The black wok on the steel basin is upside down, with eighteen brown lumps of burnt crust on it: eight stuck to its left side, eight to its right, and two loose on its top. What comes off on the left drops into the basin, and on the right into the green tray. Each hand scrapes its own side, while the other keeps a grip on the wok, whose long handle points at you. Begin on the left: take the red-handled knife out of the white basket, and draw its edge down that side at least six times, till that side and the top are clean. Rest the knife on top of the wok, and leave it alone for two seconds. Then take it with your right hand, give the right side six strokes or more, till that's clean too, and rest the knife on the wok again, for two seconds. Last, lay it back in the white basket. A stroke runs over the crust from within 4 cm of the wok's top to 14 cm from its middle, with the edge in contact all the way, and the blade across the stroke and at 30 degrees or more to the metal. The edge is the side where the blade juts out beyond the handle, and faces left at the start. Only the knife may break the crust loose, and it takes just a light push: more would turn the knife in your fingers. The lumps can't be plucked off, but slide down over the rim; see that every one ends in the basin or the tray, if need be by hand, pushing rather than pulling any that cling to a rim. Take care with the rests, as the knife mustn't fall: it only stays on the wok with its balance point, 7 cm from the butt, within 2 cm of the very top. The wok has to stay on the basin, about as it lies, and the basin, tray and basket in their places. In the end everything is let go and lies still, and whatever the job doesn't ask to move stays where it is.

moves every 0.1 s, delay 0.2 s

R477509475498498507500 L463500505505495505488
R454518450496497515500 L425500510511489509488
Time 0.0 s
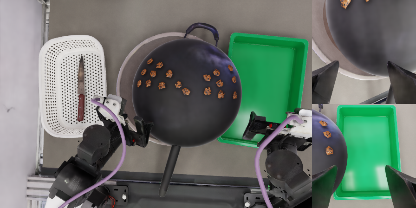C583 R554658247514551585599497485087 L465672246541565564591470473087

R443524435495496519500 L401499513515487512483
R452522436495501520500 L401493513518489513490
R466520445495507519500 L416491513518495514485
R468519450495509518500 L423494516518498514490
R466520451496508518500 L427501520518499514486
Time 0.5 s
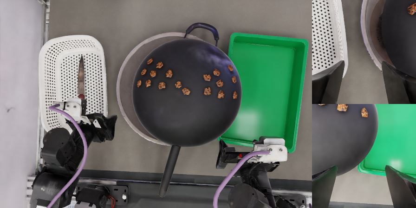C583 R534664228493557582599513500087 L435674248519562576598481492066

R465521452496508517500 L431505524519500514492
R465520454497508517500 L448518529517503512492
R463518455497508518500 L460530533515504511500
R462516456498508519500 L477537535513506508500
R460515457498507520500 L485537536514506507500
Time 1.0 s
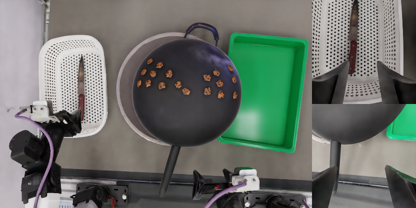C583 R516672205479562576595532500087 L406684252502556583600493503049

R459516463499507520500 L490521533515506507500
R456516469499506520500 L491507530515505507500
R459517492500506518500 L493488525515504507500
R464519512501505514500 L494480521514504506500
R473515524502505511500 L497482514511504505500
